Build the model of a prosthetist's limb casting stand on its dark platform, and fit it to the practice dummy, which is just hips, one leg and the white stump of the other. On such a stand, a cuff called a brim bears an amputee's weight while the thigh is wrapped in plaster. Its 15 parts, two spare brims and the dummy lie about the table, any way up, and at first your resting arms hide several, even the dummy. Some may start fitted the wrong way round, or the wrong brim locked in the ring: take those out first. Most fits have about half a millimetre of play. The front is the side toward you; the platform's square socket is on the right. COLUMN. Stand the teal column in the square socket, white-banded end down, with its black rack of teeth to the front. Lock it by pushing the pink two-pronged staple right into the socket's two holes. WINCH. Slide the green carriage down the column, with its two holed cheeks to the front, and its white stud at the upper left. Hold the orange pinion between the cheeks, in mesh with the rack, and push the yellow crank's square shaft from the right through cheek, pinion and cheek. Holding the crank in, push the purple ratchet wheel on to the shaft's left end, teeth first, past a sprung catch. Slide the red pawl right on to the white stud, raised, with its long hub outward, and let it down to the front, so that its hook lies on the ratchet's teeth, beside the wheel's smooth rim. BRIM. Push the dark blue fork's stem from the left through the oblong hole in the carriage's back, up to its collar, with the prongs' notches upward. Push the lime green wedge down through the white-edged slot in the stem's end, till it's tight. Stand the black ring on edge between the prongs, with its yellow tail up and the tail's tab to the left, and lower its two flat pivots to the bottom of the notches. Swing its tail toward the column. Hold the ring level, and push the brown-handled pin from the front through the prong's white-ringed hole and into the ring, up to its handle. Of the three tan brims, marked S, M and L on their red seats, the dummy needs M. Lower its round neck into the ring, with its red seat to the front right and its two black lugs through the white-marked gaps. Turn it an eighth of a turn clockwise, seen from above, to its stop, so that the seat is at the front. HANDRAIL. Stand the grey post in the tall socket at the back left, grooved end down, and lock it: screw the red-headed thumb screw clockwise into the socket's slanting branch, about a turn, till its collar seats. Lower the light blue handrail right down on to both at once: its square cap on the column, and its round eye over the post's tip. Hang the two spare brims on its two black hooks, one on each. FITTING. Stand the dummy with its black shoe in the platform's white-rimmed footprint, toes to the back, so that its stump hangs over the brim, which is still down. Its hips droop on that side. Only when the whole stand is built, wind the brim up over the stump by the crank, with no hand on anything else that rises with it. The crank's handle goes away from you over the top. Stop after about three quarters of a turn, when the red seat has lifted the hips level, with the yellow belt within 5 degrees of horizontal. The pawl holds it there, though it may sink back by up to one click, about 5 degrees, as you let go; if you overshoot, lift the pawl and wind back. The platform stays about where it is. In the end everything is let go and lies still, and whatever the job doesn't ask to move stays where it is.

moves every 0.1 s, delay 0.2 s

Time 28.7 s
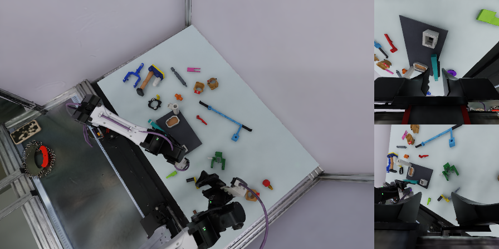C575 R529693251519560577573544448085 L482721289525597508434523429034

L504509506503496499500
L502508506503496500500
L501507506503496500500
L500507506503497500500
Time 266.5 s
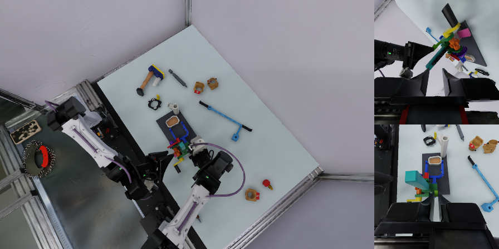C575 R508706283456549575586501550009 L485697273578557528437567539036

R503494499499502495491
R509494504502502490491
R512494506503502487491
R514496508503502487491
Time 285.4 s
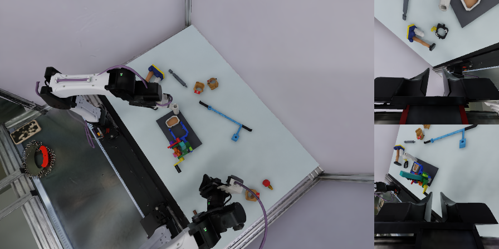C575 R525691252510557582580545460022 L451684338505594533489533406036

R506509499499505501500 L514525515477458499500
R506509499499504501500 L514528515476458500500
R506509499499504500500 L515530516476458499500
R505509499499503500500 L518532518476459498500
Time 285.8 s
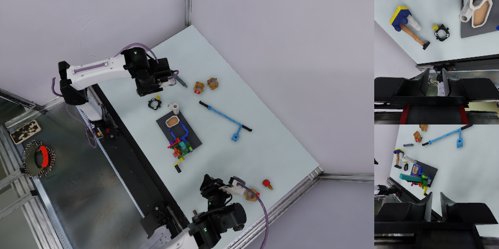C575 R526691252512557582577546457022 L454690347494599515530516406036

R505508498499503500500 L523539523477459496500
R504504499 L529545528478459493500
R503501500 L530549527482464492500
L528551525485469492500
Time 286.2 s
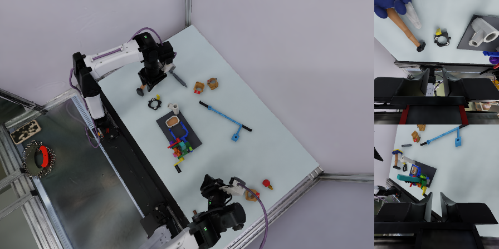C575 R527693251513557581576546455022 L456701357491599493566501425036

L522545512489480493500
L515542499491488496500
L509534488492494498500
R498501500 L506527483493498500500
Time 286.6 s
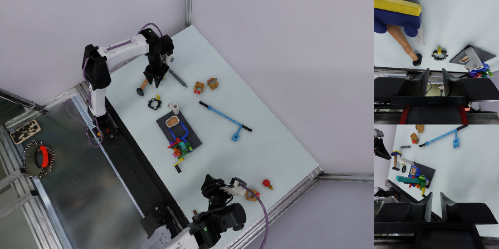C575 R528693251515557581576546454022 L460715366499598482585491447036

L506519485493499500500
L506512487494499499500
L506508488494499499500
L505507488494499500500
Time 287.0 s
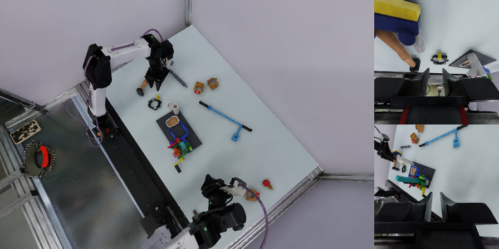C575 R528693251515557581576546454022 L460721365499598480586490450036

L504506488494499500500
L504506487494499500500
L503506489494499500500
L501504492496499500500
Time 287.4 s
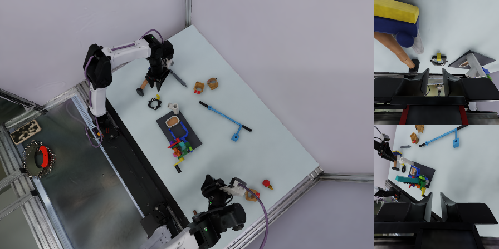C575 R528693251515557581576546453022 L461722365500598479586489450036

L501502496
hold
hold
hold
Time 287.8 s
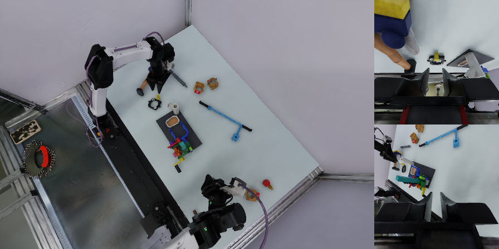C575 R528693251515557581576546453022 L462723362500597474587487452036

hold
L502509499501505502500
L504519497500510504500
L503526496500510504500
L501529497501508503500
L499521502503505501500
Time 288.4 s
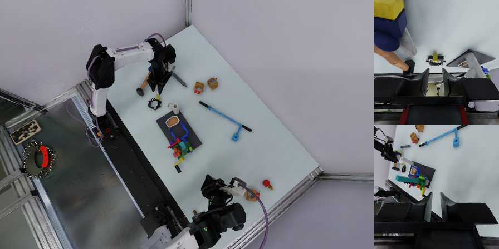C575 R528693251515558580576546453022 L462726360498596473586488450036

L498515503504503500500
L498510506504503500500
L498508506504503500500
L497505507503502501500
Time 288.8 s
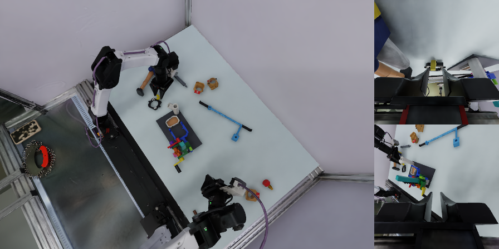C575 R527693251515558580576546453022 L463733358496596472584488447036

L496504506503502501500
L496502506503502501500
L496502505502503502500
L495502505502503502500
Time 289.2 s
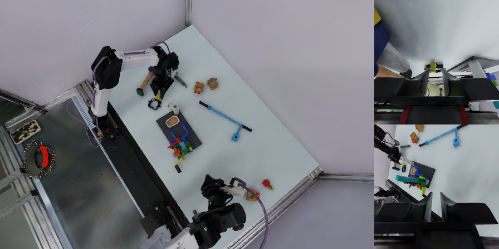C575 R527693251515558580576546453022 L464734358497596473584487447036

L496501504502502501500
L497501503
L498500501
hold
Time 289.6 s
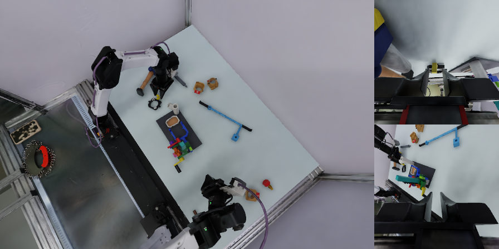C575 R527693251515558580576546453022 L463734359496597474583489445036

hold
hold
hold
hold
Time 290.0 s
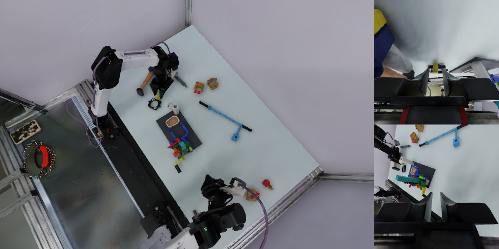C575 R527693251515558580576546453022 L463734359495597475582490444036

hold
hold
L501499500500500500470
L501499500500500500470
L501499500500500500479
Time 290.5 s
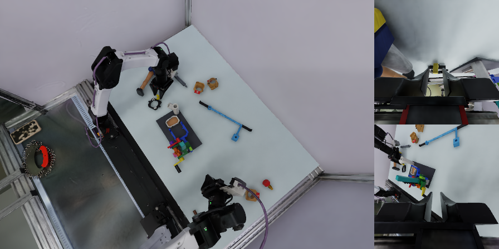C575 R527693251515558580576546453022 L462735359495597475582490444031

L501499501500500500492
L501499501500500500492
L501499501500500500492
hold
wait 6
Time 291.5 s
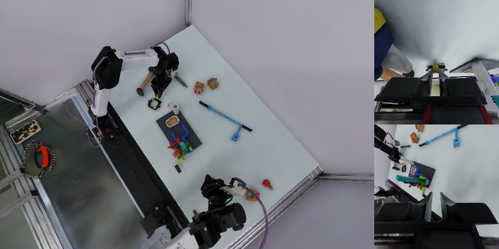C575 R527693251514558581576546454022 L463734359495597475582490444014

hold
hold
hold
hold
hold
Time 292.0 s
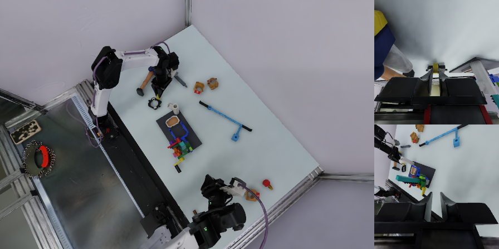C575 R527693251514558581576546454022 L463734360495597475582490444014

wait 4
L496486496499500502490
L491473493497501503490
L493451492497505499490
L496433492497509494490
L501427487498519481490
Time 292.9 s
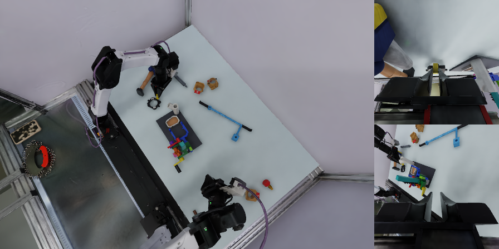C575 R527693251514558581576546454022 L462732359493596473582490444014

L505426481499528469490
L504436470498533463490
L504447463497535462490
L505460457495536463490
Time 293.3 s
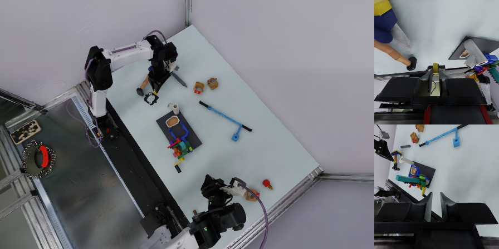C575 R527693251514558581576546454022 L463714358503597475570480431014

L509468456495536462490
L515471455495535460490
L518471454495534458490
L522470453495533455490
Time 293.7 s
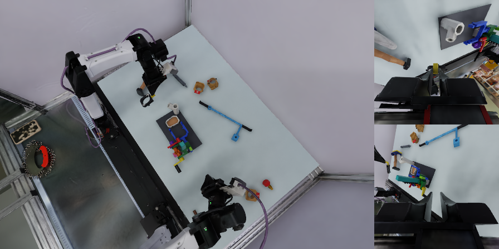C575 R527693251514558581576546454022 L462702347522592467535461415014

L525470452494532454490
L528471453494531452490
L532470453494531451490
L536470456494530450490
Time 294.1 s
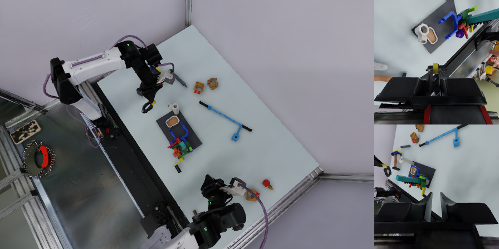C575 R527693251514558581576546454022 L464696335539580454494452412014

L539470459494530448490
L541472463495529447490
L541473466496529446490
L541476471498527447490
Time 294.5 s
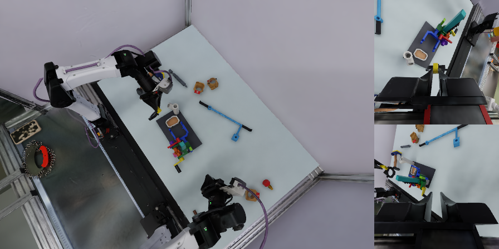C575 R527693251514558581576546454022 L472692323551560439455458421014

L540478475500526447490
L535489481501523452490
L530501485501520457490
L521514489500515469490
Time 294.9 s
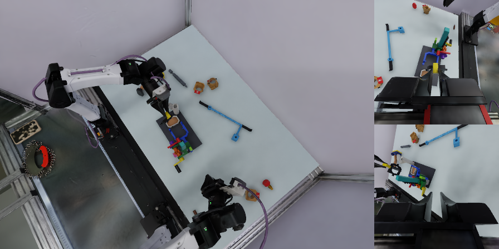C575 R527693251514558581576546454022 L482690316556538426426482435014

L512521491499511478490
L505517492498508486490
L500514492497507490490
L498505492497506492490
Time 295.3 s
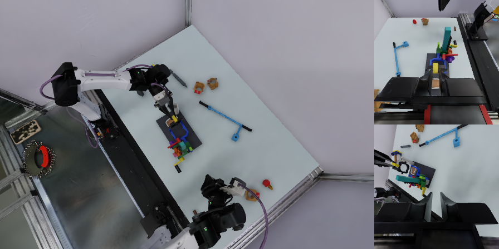C575 R527693251514558581576546454022 L488698315555528421418499443014

L498499492497506493490
L498496492498505493490
L498495493498505493490
L498495493498504494490
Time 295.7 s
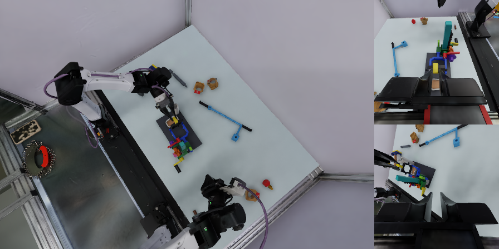C575 R527693251514558581576546454022 L489702314554526420417500444014

L497496493497504494490
L497496494497504495490
L498495495498503496490
L500494497499502497490
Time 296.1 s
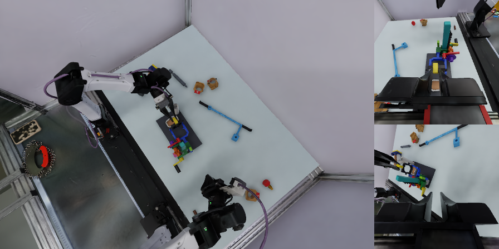C575 R527693251514558581576546454022 L488702314554524419416502445014

L500496499
L499498499
hold
hold
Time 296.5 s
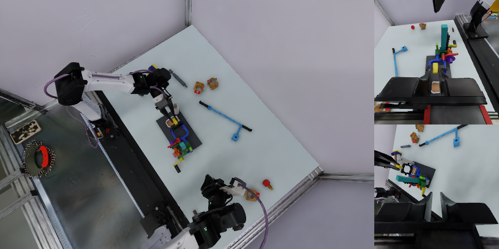C575 R527693251514558581576546454022 L488701313552521417415505447014

hold
L498500502500501501490
L497501503499502501490
L499502503499501500490
L502502503
L504503504
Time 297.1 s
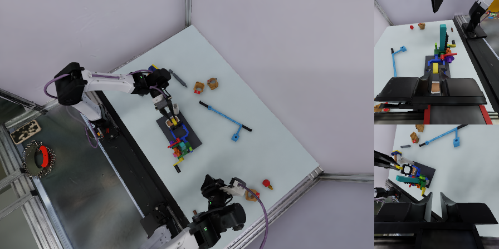C575 R527693251514558581576546454022 L487701312551521417414504448014

L504505504
L504507504
L504510504
L503511504
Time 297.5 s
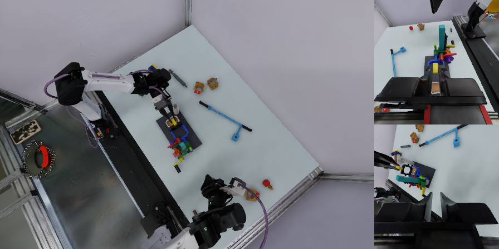C575 R527693251514558581576546454022 L487701312551521416414505449014

L502513504
L501513503
L501512503
L501512503
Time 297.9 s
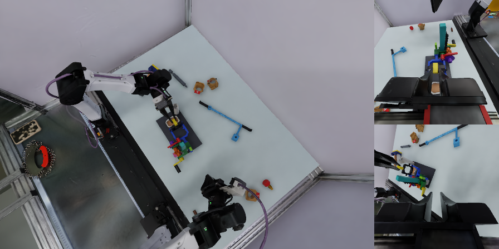C575 R527693251514558581576546454022 L488702312551520416414505449014

L500511503500500502490
L500510503
L500509503
L500507503
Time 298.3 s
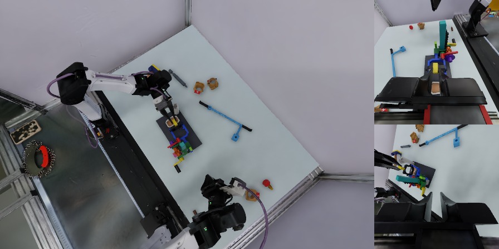C575 R527693251514558581576546454022 L488704312551520416414506449014

L500507503
L501505503
L501503503
L501499503
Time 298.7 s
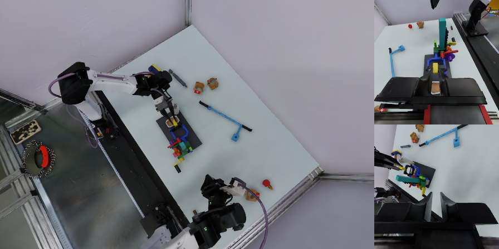C575 R527693251514558581576546454022 L488706312550521416414505450014

L502497502
L502497501
L502496501
L502497500
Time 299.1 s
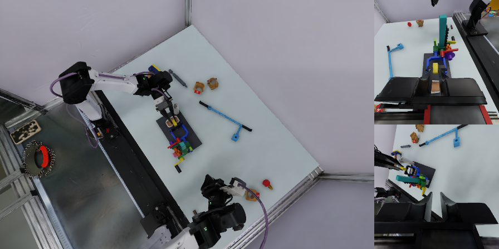C575 R527693251514558581576546454022 L487707313550521416414503449014

L502498500
L501498500
L501498500
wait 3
L501499501500498499490
L501499501500496498490
L500502501500497499490
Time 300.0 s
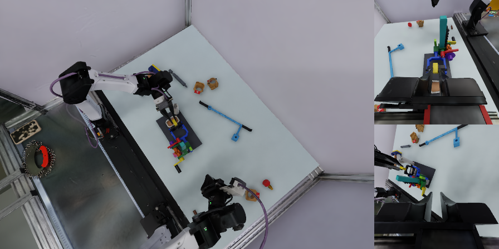C575 R527693251514558581576546454022 L488706313550521416414503449014

L496505499
L496505499
L496507499
L495508499
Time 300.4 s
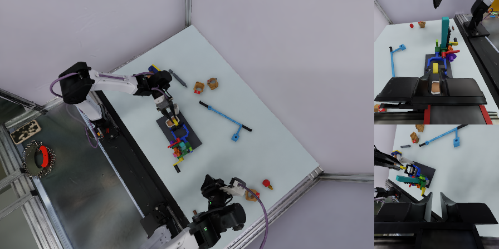C575 R527693251514558581576546454022 L489706313552520417415504448014

L495509499
L496510499
L496511499
L496511499
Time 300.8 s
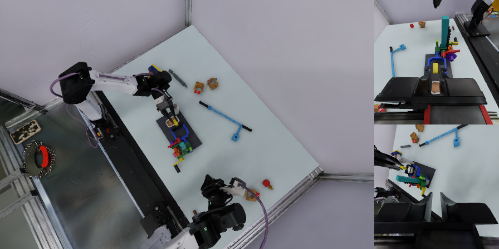C575 R527693251514558581576546454022 L489707313552520417415504448014

L496512499
L496513499
L495514499
L495514499
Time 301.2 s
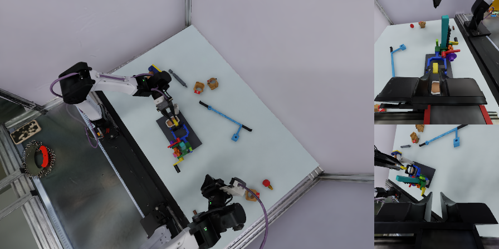C575 R527693251514558581576546454022 L489707313552519417415505448014

L496513499
L496513500501499503490
L496513500500499503490
L496513500500499503490
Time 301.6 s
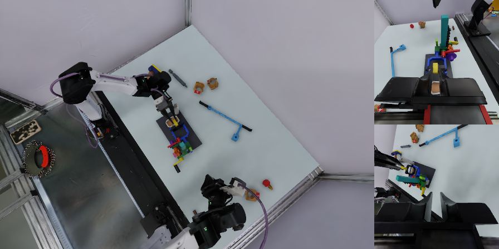C575 R527693251514558581576546454022 L488707313552519417415505448014

L496512500500499503490
L497510500
L499507500
L500504500
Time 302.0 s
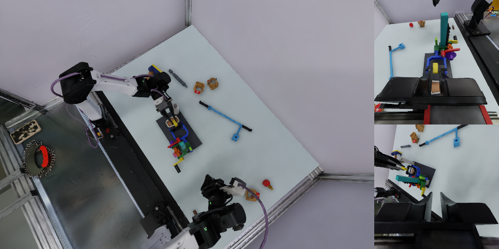C575 R527693251514558581576546454022 L488709313552519417415504447014

hold
hold
hold
L500501500501499499490
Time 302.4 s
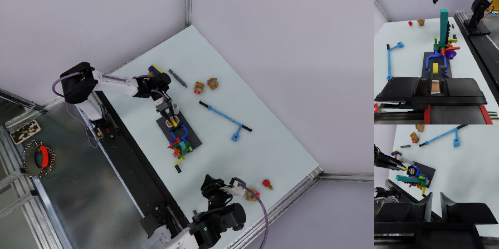C575 R527693251514558581576546454022 L487710313552520417415503447014

L499501501501499497490
L498503501501499498490
L498504501500499500490
L498505501501498503490
L497507501502498505490
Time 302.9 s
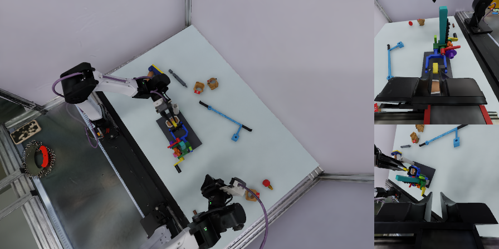C575 R527693251514558581576546454022 L487712312553520417415505447014

L496508500506497509490
L495510499510497512490
L496510499515496516490
L496511500518495519490
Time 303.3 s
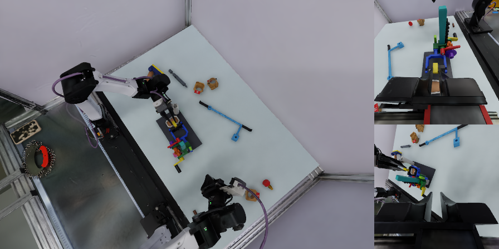C575 R527693251514558581576546454022 L487712312552521417415506448014

L496511500522495521490
L496511500525495523490
L496511500528495524490
L496510501530495524490
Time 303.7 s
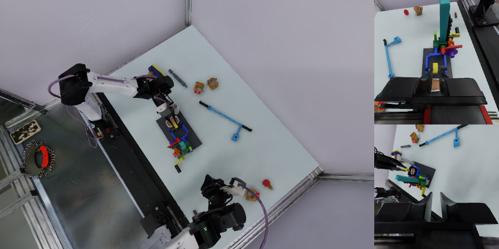C575 R527693251514558581576546454022 L488711310550538422415505447014

L496510501529495523490
L497509502527496521490
L497508502525496519490
L498507502523496518490
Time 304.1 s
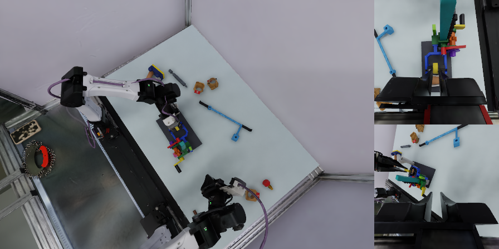C575 R527693251514558581576546454022 L490712307542565437415505448014

L500505500518497514490
L503502499513498510490
L501500501508498507490
L500499501505498505490
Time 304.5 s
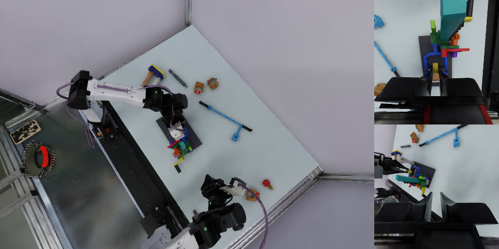C575 R527693251514558581576546454022 L492713304533581451413506450014

L499499503503497504490
L499499503502497503490
L499499503501497503490
L499498502501498503490
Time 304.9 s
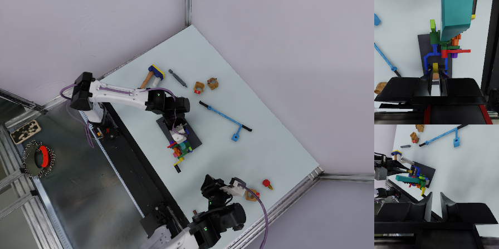C575 R527693251514558581576546454022 L492713304531584455413506451014

L499498502501498502490
L499498502
L499499502
L499499502
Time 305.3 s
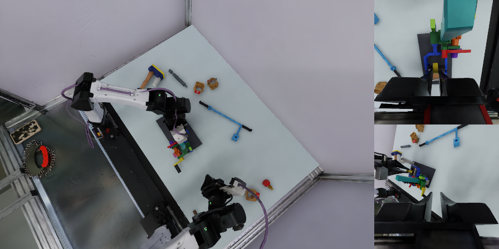C575 R527693251514558581576546454022 L492713304530585456414504450014

L499499501
L499499501
L499499501
hold
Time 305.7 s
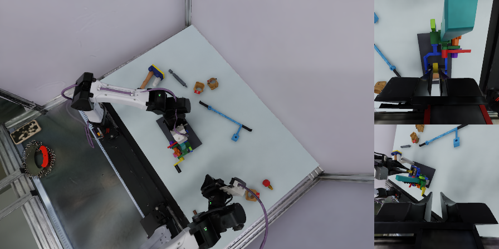C575 R527693251514558581576546454022 L492713304530585456414504449014

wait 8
L501497496
L502496492
L502495493500501500514
L502495494500501500512
L503496495499501499511
L506495494498501498500
L509494493497501497500
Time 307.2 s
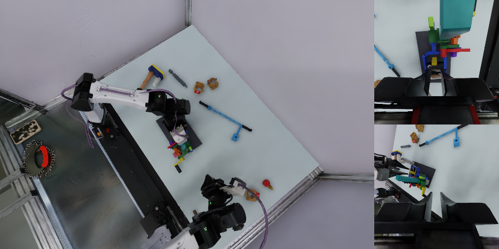C575 R527693251514558581576546454022 L491713304528587459414503449025

L510494493497501496500
L510495493497501496500
L507498494497501497500
R484501486490497499500 L495491504497502500500
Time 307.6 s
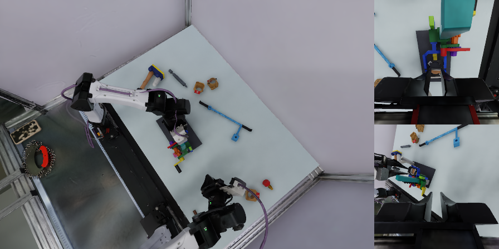C575 R527693251514557581576546454022 L491713304528587460415504448025

R467503471480494497500 L482484513496502503500
R454506466473484497508 L474470520496502507500
R447509468470475496508 L469457526497501510500
R455527471467468496510 L478454522496502512474
